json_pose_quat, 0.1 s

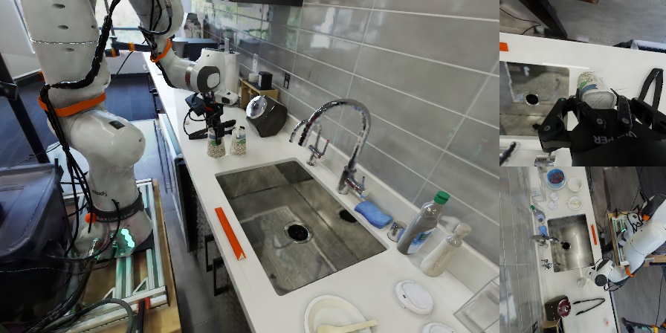R 355 299 301, 0 0 -100, -12 99 0, 69. Camera 123 -592 803, 34 75 -57, 93 -37 6
{"arm": {"position": [0.355, 0.299, 0.301], "rotation": [0.000, -0.062, 0.998, 0.001], "gripper": 0.069}}

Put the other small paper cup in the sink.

{"arm": {"position": [0.352, 0.296, 0.302], "rotation": [0.001, -0.062, 0.998, 0.001]}}
